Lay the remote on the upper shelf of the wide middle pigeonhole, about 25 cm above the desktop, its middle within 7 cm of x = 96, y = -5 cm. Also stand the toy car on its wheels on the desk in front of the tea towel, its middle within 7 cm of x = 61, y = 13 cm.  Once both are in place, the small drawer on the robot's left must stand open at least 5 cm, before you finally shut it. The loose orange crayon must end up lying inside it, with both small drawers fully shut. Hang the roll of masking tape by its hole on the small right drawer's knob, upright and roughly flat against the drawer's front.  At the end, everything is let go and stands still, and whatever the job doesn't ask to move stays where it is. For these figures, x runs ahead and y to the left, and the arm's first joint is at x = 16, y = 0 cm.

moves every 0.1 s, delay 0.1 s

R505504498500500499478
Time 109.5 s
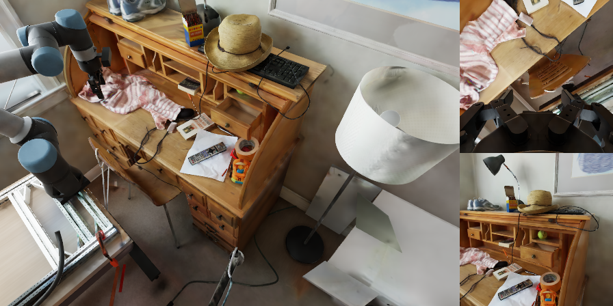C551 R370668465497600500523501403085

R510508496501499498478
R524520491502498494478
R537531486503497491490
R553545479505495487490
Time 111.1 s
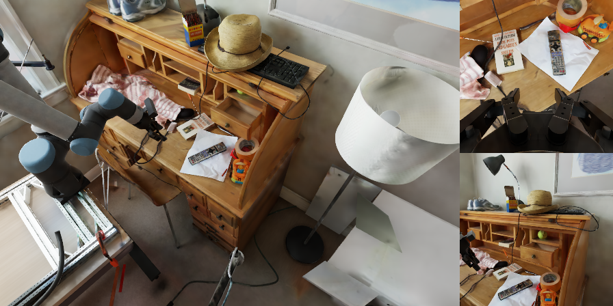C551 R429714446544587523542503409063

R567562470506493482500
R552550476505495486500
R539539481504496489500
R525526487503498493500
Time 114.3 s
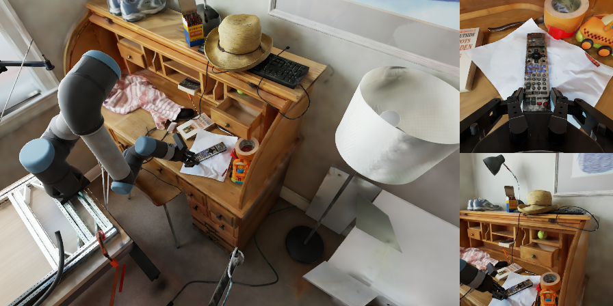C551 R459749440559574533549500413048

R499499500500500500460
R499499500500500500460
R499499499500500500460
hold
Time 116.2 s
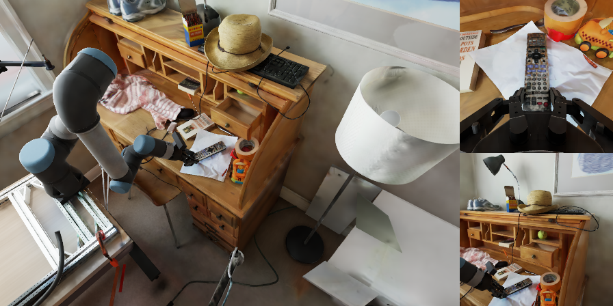C551 R458745439559574533549500413046

R466437513500495500490
R451436529500492500490
R439437541500490500490
R430438552500488500490
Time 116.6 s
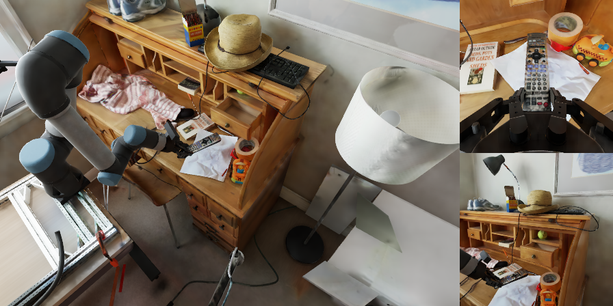C551 R451730442558574535551500414046

R425439559500486500490
R423439563500485500490
R422440566500484500490
R427439571500484500490
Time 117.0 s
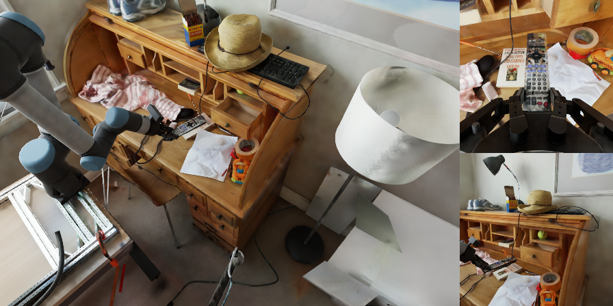C551 R435715454554574540560500420046

R432439575500484501490
R443438582500483501490
R452438587500483501490
R466441587500484500490
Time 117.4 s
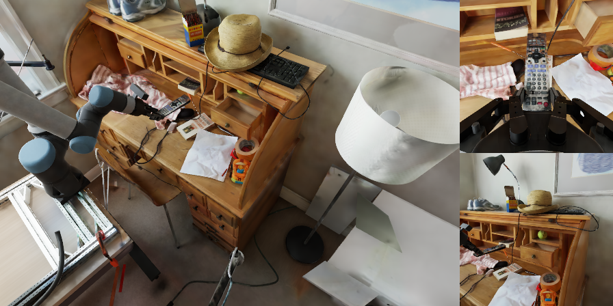C551 R419701471548574547570500428046

R476445585500485500490
R485456571500488500490
R490466557500490500490
R494479539500493500490
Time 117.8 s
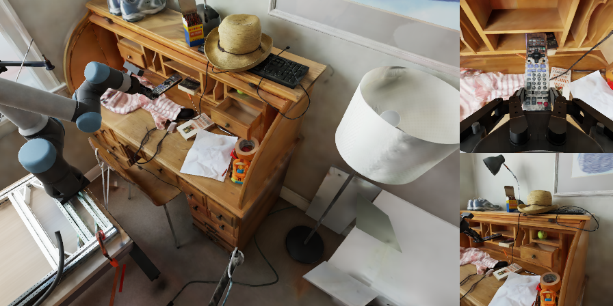C551 R413688490542574552578500437046

R496488525500496500490
R497494515
R498498509
R498499506
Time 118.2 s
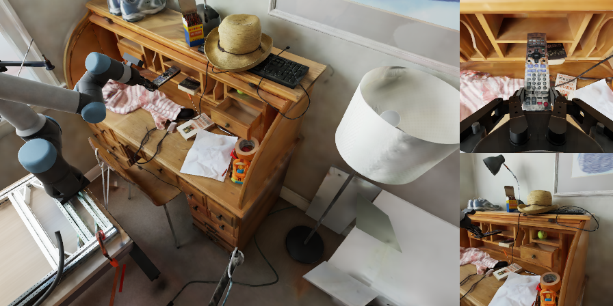C551 R412683497540574554580500440046

R498500504
R498500503
R498501502
hold
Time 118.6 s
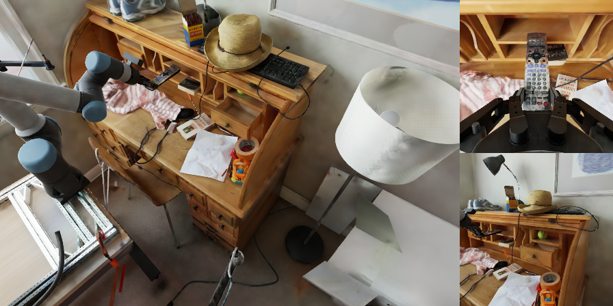C551 R412683498540574554581500441046

hold
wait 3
R505500505
R509500511
R520501526
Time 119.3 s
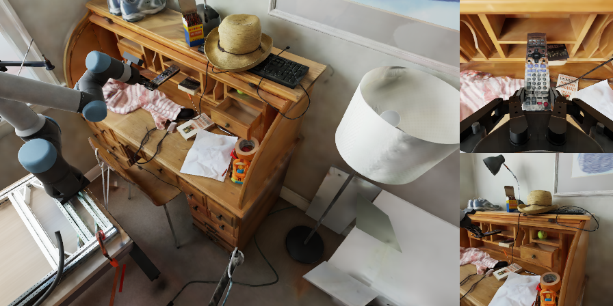C551 R411683498539574554581500441046

R530501540
R540501554
R546502563
R549502567
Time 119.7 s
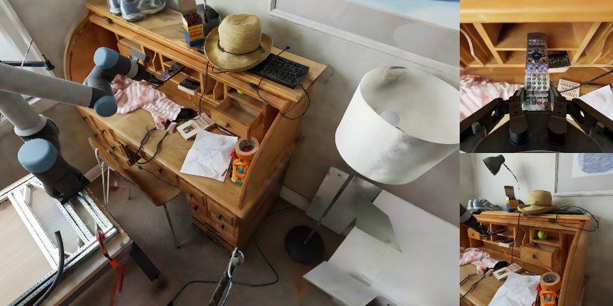C551 R418684507539574554581500441046

R550503569
R542506558
R534509548
R523513533
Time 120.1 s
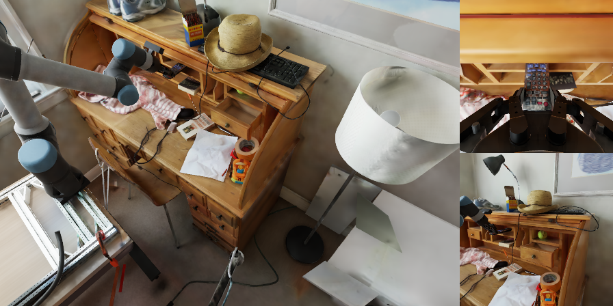C551 R429685522539574554581500441046

R515515522
R508512513500500500521
R505508507500500500521
R502505504500500500521
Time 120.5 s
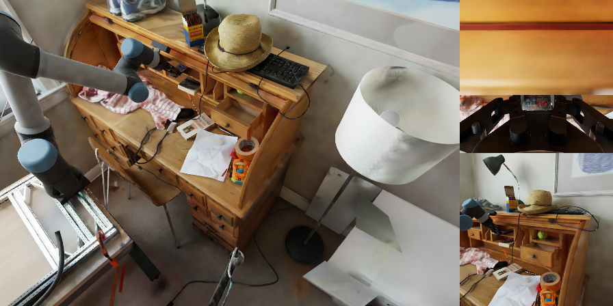C551 R433688528539574554581500441046

R501502502500499500521
R501501501500499500518
hold
hold
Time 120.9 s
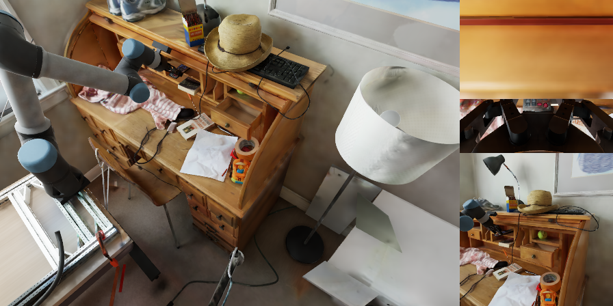C551 R434689529539574554581500441066

hold
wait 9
R497498494
R493497488
R483494472
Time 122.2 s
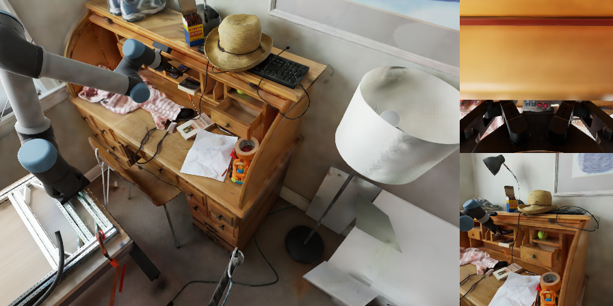C551 R434689529539574554581500442067

R473490457
R469489440
R468488428501500499500
R483493421502500498493
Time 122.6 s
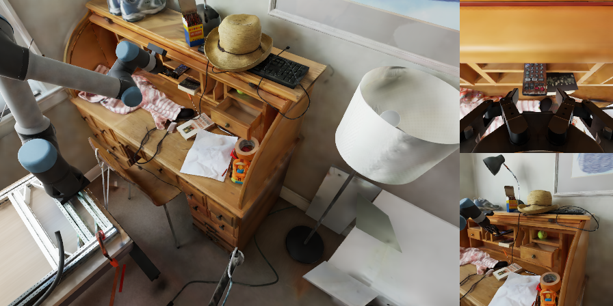C551 R429687520539575554581500441067

R497498418503500498493
R521506418504500497493
R540512418505500496490
R555516418506500495500
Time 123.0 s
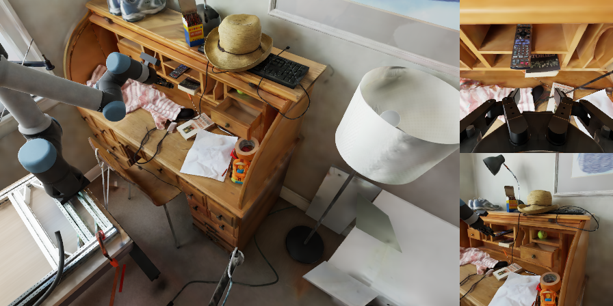C551 R429686500540573556581501441060

R565519418506500495500
R569520418506500495500
R572522417506500495500
R574523418506500495500
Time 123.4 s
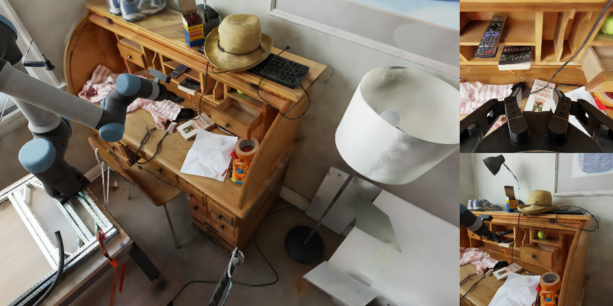C551 R444691481542569559581500441057

R576522419506500495500
R581522425505500495500
R586522431505500496500
R590521442503500497500
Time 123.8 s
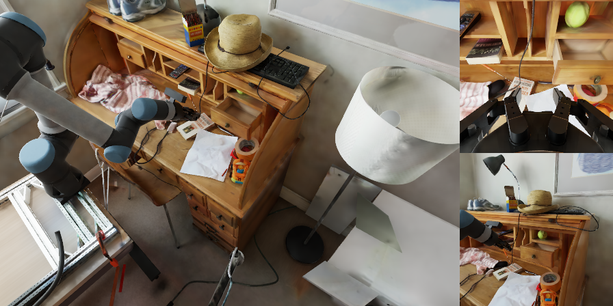C551 R462696462545564562581500441057

R592521452
R583518467
R574515480
R559511499
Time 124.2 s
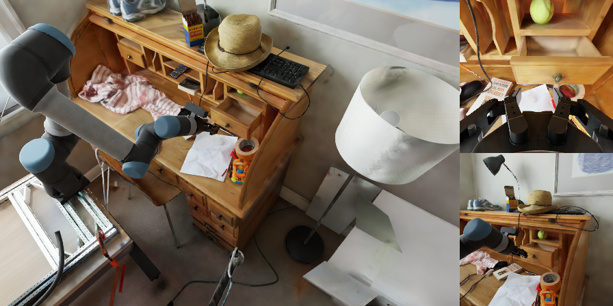C551 R484701450546562563581500441057

R548507513
R542504529
R539502542
R539501552
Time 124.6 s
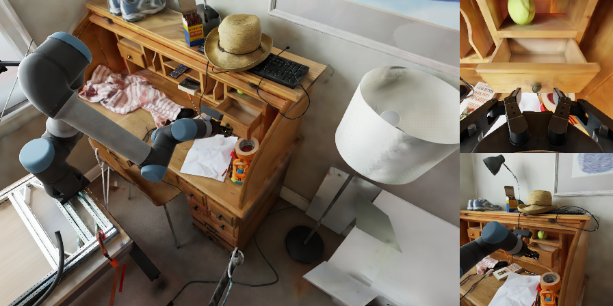C551 R497703451547562563581500441057

R540501558
R536501556
R532500552
R524500542
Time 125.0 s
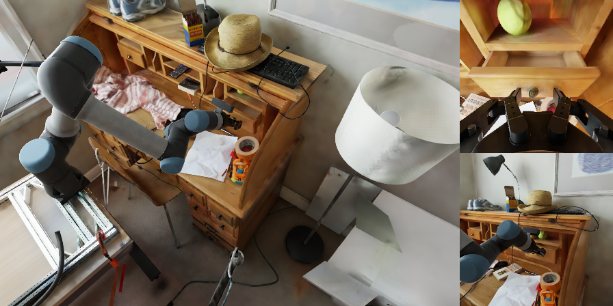C551 R507703462547562563580500441057

R517500533
R511500525
R508500520
R504501516
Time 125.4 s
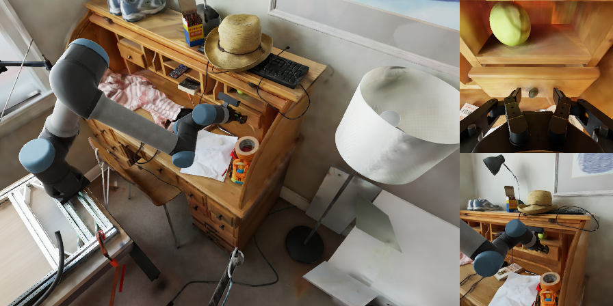C551 R512703469547562563580500441057

R502501513
R500501510
R499501509
R498501508
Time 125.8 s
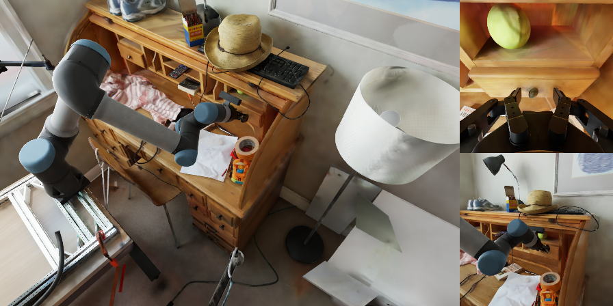C551 R513703471547562563580500441057

R498501507
R498500507
R498500505
R498500504
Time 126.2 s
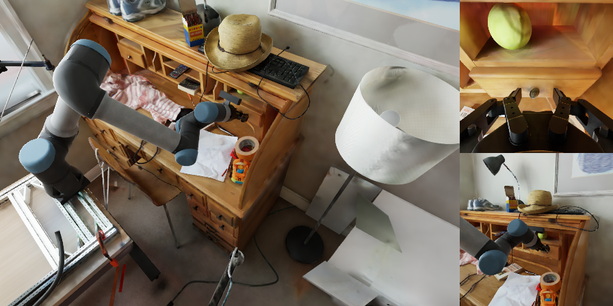C551 R513703471547562563581500441057

R498500504
R498500504
R498500504
R498500504
R498500504
R498500504
R498500504
R498500504
R495500498501499500528
R491500492501499500528
R482501476499499501528
R476501459498498501528
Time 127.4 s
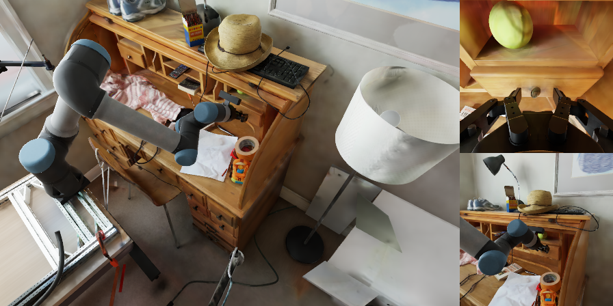C551 R512704472546562564581500441063

R477505445492496503516
R480509436487494506500
R489518426476490511500
R496526419467486515500
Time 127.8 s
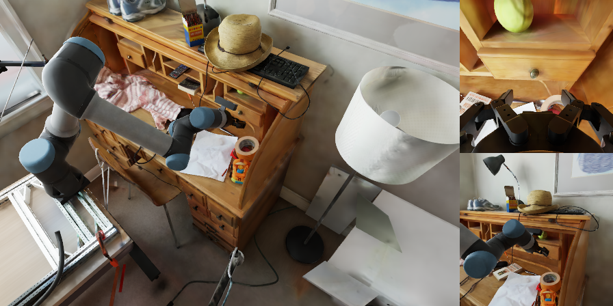C551 R507706461542567561583499444085

R502533409457481520500
R506537402450478523500
R507537402449477524500
R507536404451478524500
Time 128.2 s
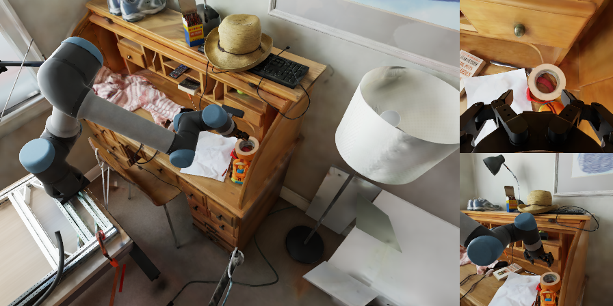C551 R508714442524589540590495457085

R505529422460481519500
R504522439469485515500
R502514460480490510500
R501508476488494506500
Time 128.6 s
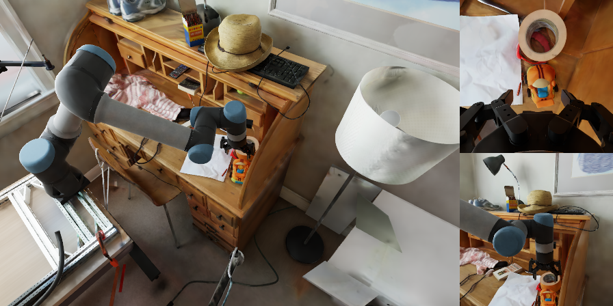C551 R509722422504600508596498473085

R501504487494497503500
R500502494497498502500
R500501497
hold
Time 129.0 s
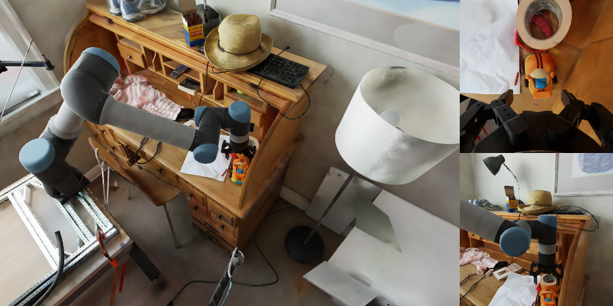C551 R510723418500600500597500477085

hold
hold
hold
hold
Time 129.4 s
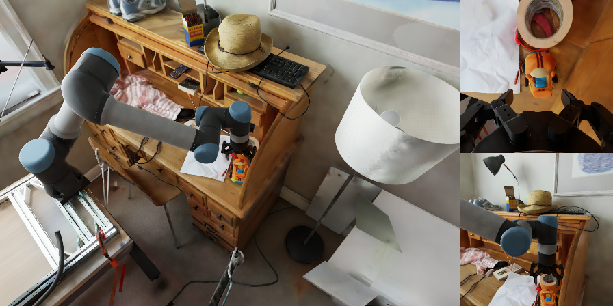C551 R510723418500600500597500477085

R501505500
R502510500500498500500
R505523501500495500500
R507535501500492499500
R507539501500492499500
R506541501500492499500
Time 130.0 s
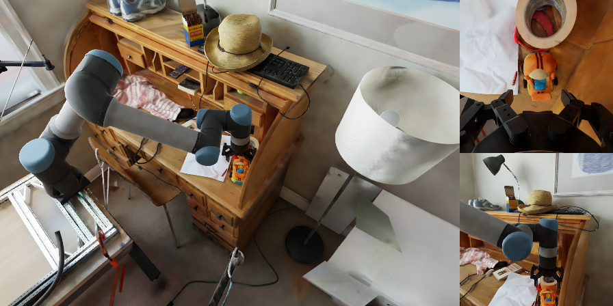C551 R511728418500600500598500481085

R504539501500494500500
R502537501500496500500
R500533501
R499529501
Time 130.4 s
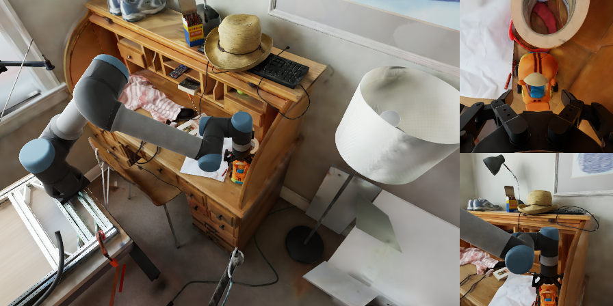C551 R512737418500600500599500486085

R499521501
R499514501
R499509500
R498506500
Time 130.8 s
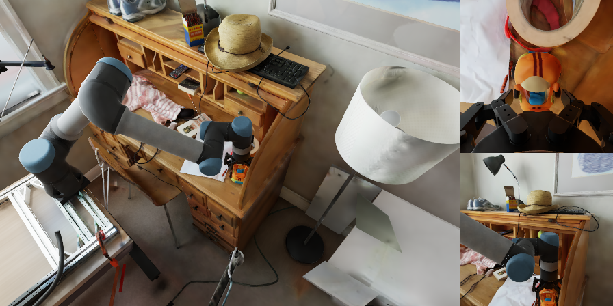C551 R512742418500600500599500487085

R498504500500500500460
R498503500500500500460
R499501500500500500460
hold
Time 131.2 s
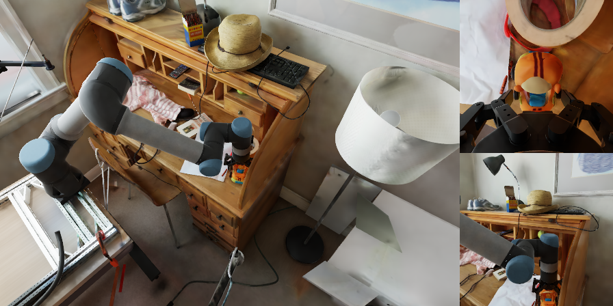C551 R512743418500600500599500487079

R500500500500500500460
R500499500500500500460
R500499500500500500460
R500499500500500500460
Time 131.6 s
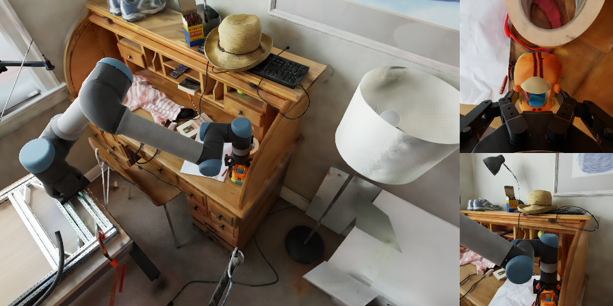C551 R512743418500600500599500487069

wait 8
R499492499
R498485499
R494467497
R492450495
R484442497
R477439499
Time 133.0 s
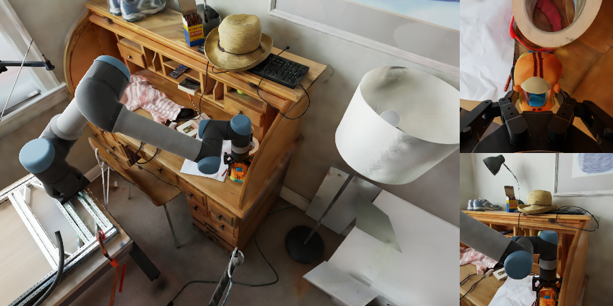C551 R511738418500600500599500487069

R460449508
R446459517
R429469529
R416476538500501500490
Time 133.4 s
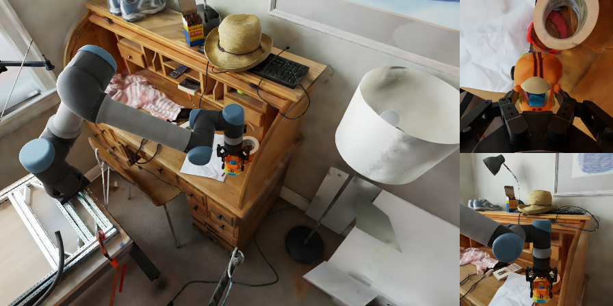C551 R502727419500600500599500487069

R408482545500503500490
R403485549500504499490
R401489553500506499490
R400491555500508499490
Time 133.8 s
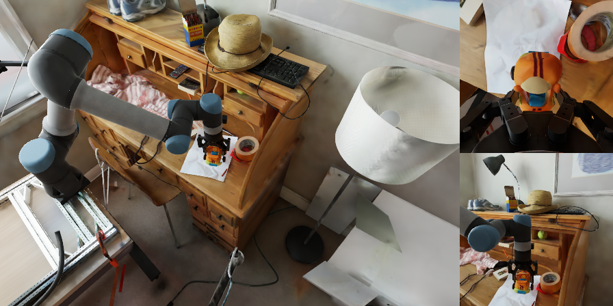C551 R481723430499600500599501486069

R401494557500510499490
R402496558500512499490
R403497559500513499490
R403498560500514499490
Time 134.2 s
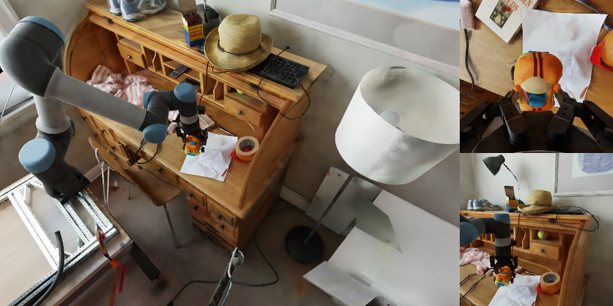C551 R456723443499600500598501478069

R403499560500515499490
R403499561500515499490
R403500561500515499490
R403500561500515499490
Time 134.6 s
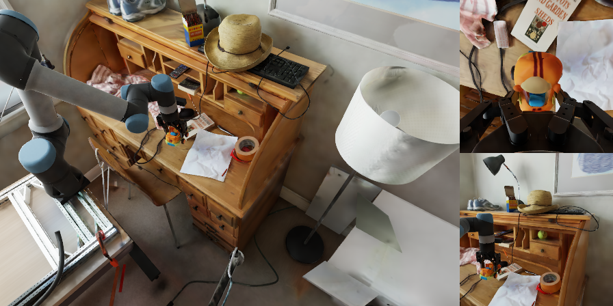C551 R433724458499600500594501467069

R403500560500515499490
R403500560500515499490
R403500560500515499490
R404501560500515499490
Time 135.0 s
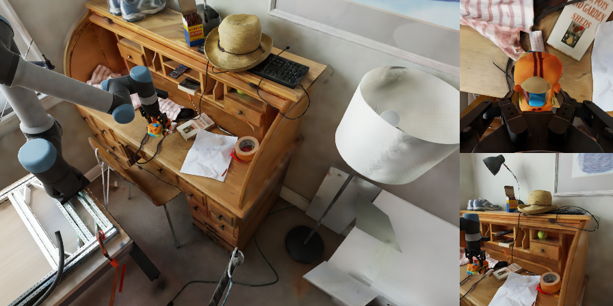C551 R409724472499600499589500455069

R405508560500514499490
R406515560500512499490
R415524556501509499490
R423531552501506499490
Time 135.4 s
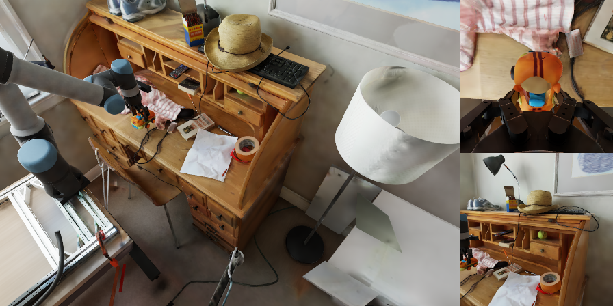C551 R386727487499600499584500445069

R441530541501504499490
R456526531
R472518520
R484510512
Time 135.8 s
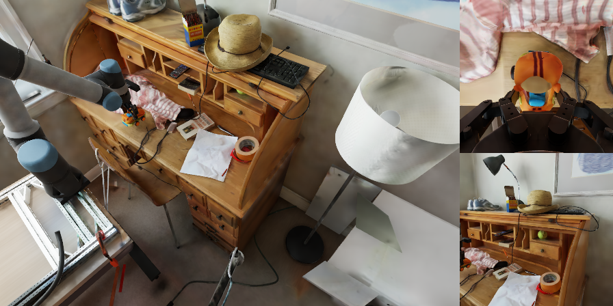C551 R370734497500600500582500442069

R492505507
R496502504
R499500502
hold
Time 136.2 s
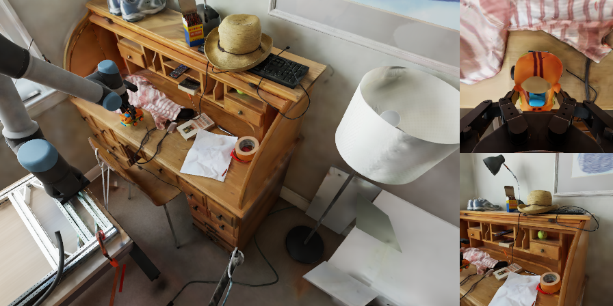C551 R367736499500600500581500442069

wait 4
R500505501
R500510501
R500516501
R500520500
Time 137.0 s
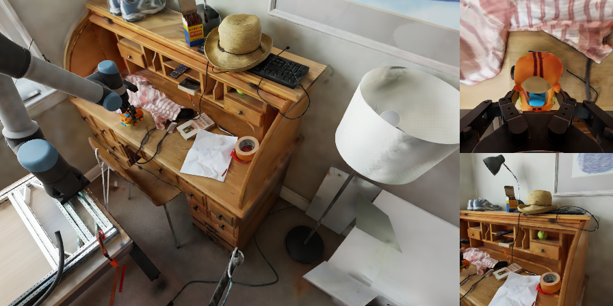C551 R367737500500600500581500442069

R500520500
R499518499
R499513499499500501516
R499509499499500501516
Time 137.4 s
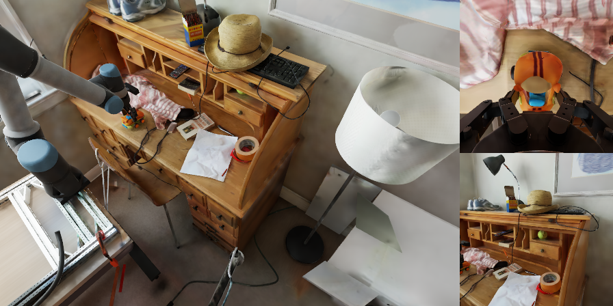C551 R367741500501600500581500442069

R499505499499500501516
R500503499500500500516
R500502500500500500515
hold
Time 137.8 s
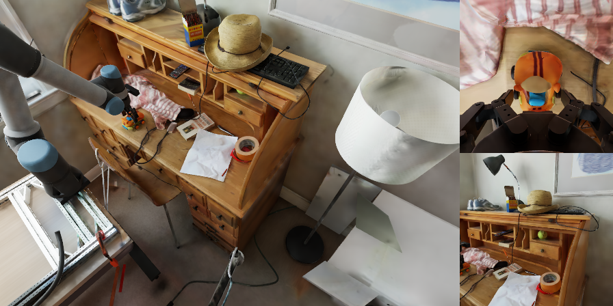C551 R367743500500600500581500442084

hold
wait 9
R500494500
R500488500
R500472501
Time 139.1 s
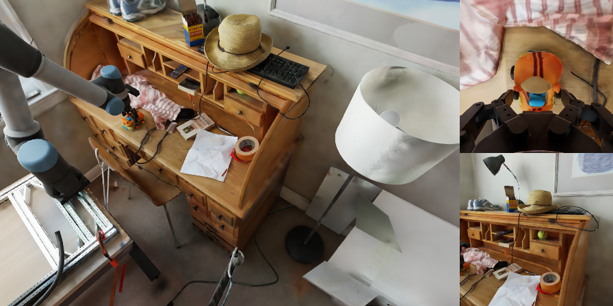C551 R367743500500600500581500442085

R500456502
R500447509504501500460
R498442516507502499460
R495447530514505499460
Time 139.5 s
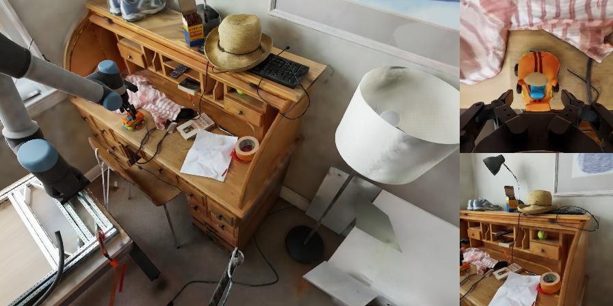C551 R367735500500600500581500441085

R492452543520507499490
R489456561530510499472
R486458577537512499486
R483458588544514499500
